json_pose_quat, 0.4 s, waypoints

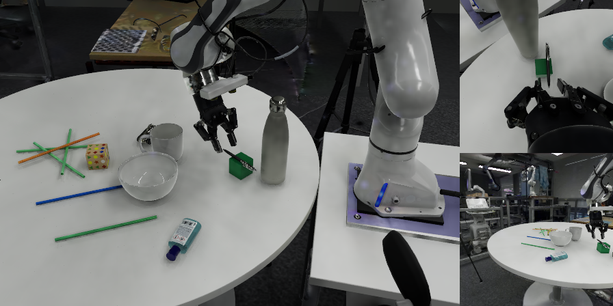R 425 -46 71, -43 30 -85, 60 80 -2, 46. Camera 176 972 775, 19 -80 -57, -97 -23 0
{"arm": {"position": [0.425, -0.046, 0.071], "rotation": [0.264, -0.305, -0.912, -0.077], "gripper": 0.046}}

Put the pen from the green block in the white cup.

{"arm": {"position": [0.420, -0.040, 0.056], "rotation": [0.250, -0.295, -0.919, -0.077], "gripper": 0.034}}
